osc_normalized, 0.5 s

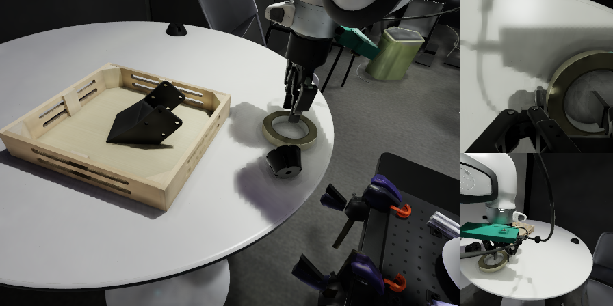R 434 -95 30, -2 2 -100, -51 86 3, 52. Camera 339 423 366, 29 -67 -68, -88 -47 9

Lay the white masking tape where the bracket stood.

[0.002, 0.001, -0.004, 0.002, -0.001, -0.003, -0.19]
